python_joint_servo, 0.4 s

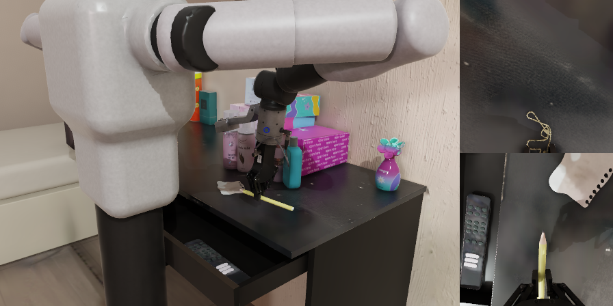R joints 94 42 -114 -122 49 58 29, 277 -74 42, -1 13 -99, 99 13 1, 8. L joints -62 92 90 -93 -101 36 11, 385 536 14, 41 6 -91, 16 -99 0, 27. Camera -311 -697 411, 60 74 -30, 78 -63 0
right.servo_j([1.634, 0.727, -1.990, -2.131, 0.861, 1.009, 0.506])
right.gripper.move(0.008)
left.servo_j([-1.084, 1.601, 1.573, -1.625, -1.764, 0.629, 0.190])
left.gripper.move(0.027)

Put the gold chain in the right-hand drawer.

right.servo_j([1.507, 0.667, -1.901, -2.229, 1.091, 1.154, 0.200])
right.gripper.move(0.000)
left.servo_j([-1.080, 1.601, 1.578, -1.632, -1.761, 0.623, 0.190])
left.gripper.move(0.000)
